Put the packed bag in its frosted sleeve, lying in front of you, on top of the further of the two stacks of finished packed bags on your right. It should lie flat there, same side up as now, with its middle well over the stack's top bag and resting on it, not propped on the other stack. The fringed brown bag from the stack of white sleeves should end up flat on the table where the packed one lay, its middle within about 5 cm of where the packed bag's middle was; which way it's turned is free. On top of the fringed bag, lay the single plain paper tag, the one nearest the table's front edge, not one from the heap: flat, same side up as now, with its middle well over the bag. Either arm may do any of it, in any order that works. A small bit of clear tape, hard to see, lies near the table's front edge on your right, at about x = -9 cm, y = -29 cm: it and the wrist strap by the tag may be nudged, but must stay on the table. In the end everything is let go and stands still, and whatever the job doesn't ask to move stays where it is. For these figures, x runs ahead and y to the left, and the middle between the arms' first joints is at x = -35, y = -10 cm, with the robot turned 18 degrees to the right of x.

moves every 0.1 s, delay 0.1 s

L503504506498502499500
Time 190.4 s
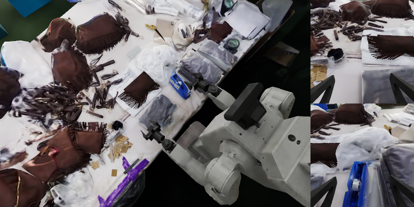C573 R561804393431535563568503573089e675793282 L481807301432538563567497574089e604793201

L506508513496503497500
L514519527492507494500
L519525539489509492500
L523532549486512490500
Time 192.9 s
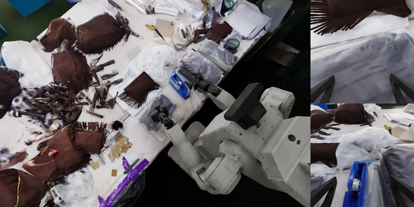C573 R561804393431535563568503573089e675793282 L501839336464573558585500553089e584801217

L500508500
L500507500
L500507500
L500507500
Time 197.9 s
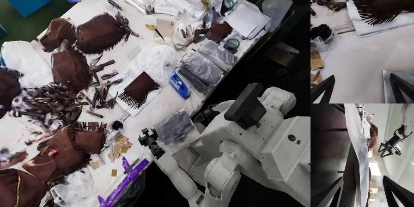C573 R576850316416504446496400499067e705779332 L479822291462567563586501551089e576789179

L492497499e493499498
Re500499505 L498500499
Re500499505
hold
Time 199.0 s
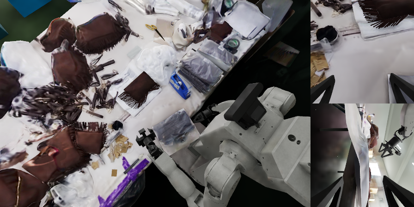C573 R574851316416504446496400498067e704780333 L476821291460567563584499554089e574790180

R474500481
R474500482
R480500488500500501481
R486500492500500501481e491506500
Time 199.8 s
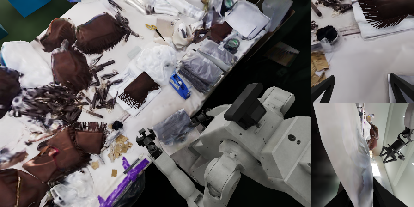C573 R563851306416504446496400499025e697786328 L476821291460567563584499554089e574790180

hold
R499499502
R499499501500500500484
hold
R500500501500500500485
R500500501500500500485
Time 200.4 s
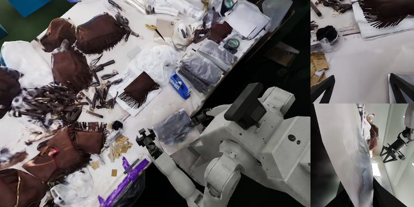C573 R563851307416504446496400499024e697786329 L476821291460567563584499554089e574790180

R500500500500500500485
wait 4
R500497500
R500493500
R500483501
R501474500
R502460504499503502490 Le494497494
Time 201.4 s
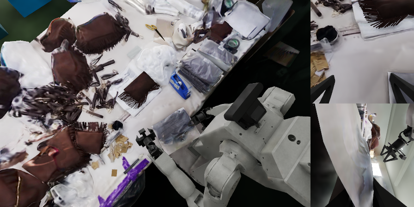C573 R562849308416507447494400497024e699785329 L476821291460567563584499554089e573790180

R501451509498505503490 Le493497494
R501444519498509504490
R502443527499512504490
R503439533498514504490
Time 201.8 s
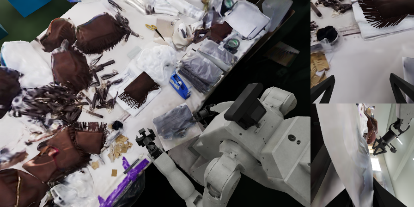C573 R562831315411505455495400498024e707779330 L475821291460567563585500553089e572789179

R504439532498514503490
R508446534499515503490e526475502 Le493496494
R511451537499516504490e524475503 Le492496493
R519465544499517502490
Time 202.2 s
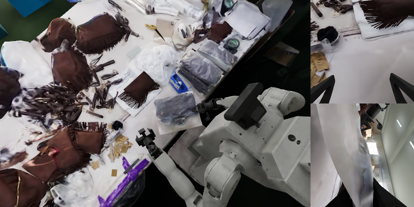C573 R564810332403503476497400500024e717770329 L475821292460567563584499554089e571789178

R524473550499518502490
R529482551500518501490
R531486551500518501490e520474498
R531485553500519502490e517477497 L500500505e491498497
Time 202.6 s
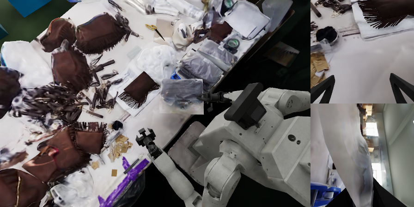C573 R573801355400502503498400500024e725760328 L475821292461567563585500553089e570788177

R531486554500518502490 L499500508e488499499
R530484555500518502490 L499500522499501500494
R530485554500519502490 L495499532499500500494
R530485555501519502490 L494497547500500500491
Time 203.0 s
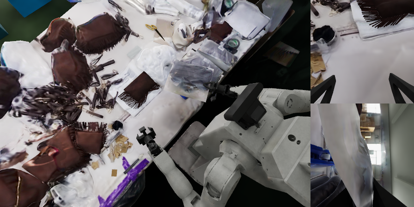C573 R585797379404503529498400502024e730754325 L476823296461568562585500553085e566789179

R530485556501519502490 L493497553500500500495
R533488555501517501490e495511472 L494498557500500500492e476517546
R536490552501515501490e492514470 L492497557500500500495e475514547
R543494545501510502490 L492497557500500499492
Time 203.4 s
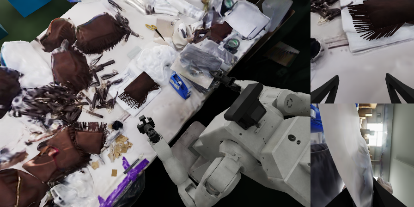C573 R600793406416503555497400502024e731755318 L476824319462570561585500553073e559797198

R547498540501505502490 L491497556500499500495
R553502536502499501490e501499486 L494497558500499500492
R557507532501496500490e499502484 L497498558500500499494e481505551
R560509530501497501490 L495498557500500499492e479502550
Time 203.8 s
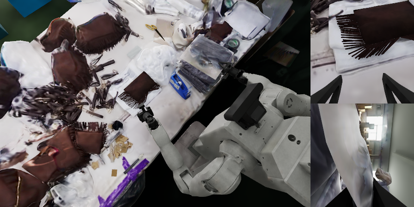C573 R618793420417502556499400502024e731755313 L473825337462570560584500554064e553800215

R559509530501497501490 L493496557500501499495
R558505533501495501490e498503505 L490497555499499500492
R558505533501495501490e492512506 L494496558499499500494
R553506531502497502490 L499498558499501499493
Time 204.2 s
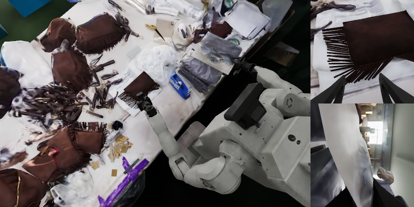C573 R642797432413503550498400502024e731754314 L471827358462572558584500554053e547800234

R549510528501497502490 L498500556e484490548
R535512523501497501490e491512516 L494504547
R523511519e487517513 L493507541
R508515510502500503490 L494513534500499500500
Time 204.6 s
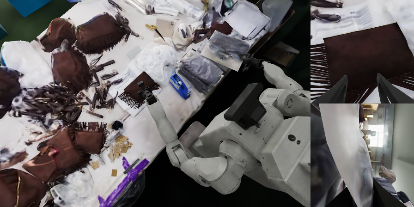C573 R660804442412503547497400501024e729757319 L471829378464573559585499553048e543797252

R502524502 L497518530
R500522501 L500517527e489491521
R499515504501500503490 L499515523e488491518
R498505505502500503490 L496507516
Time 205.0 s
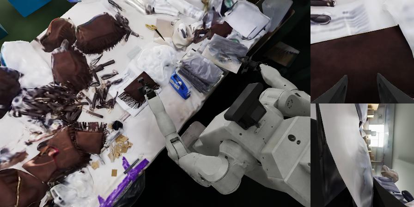C573 R662815442411504546497400503024e725762321 L471838389465573558585499553048e541794261

R498502504 L491503509
R499497503 L496500505
R499496502 L498499502
R499495501 L499498501
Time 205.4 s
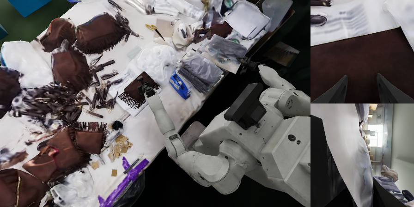C573 R662818443411503546498400502024e724764323 L469840392464573558584499554048e539793264

R499495501 L499498501
R499495501 L499498501
R499495501 L499498501
R499496501 L499498501
R499497501
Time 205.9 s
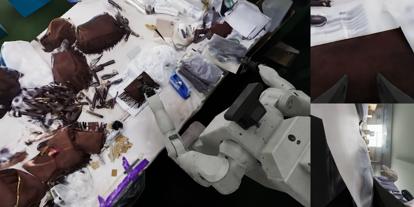C573 R662817443411502546498400502024e723764323 L469840392464573558584499554048e539793264

R499498501
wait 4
R500501500 L500503500
R500503500 L501506499
R500508500 L501511498
R501514499 L502517497
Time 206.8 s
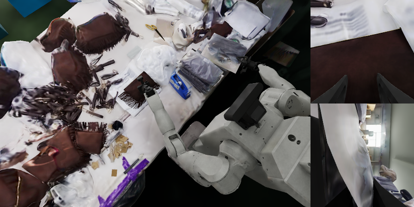C573 R661817443411501546500400501024e723764323 L469840392463573558584499554048e538793265

R501514499499500499514 L503524496
R501511500 L503526495e496500496
R501509500500500499520 L506526491e497502492
R500510498499500498510 L510528486498501497500
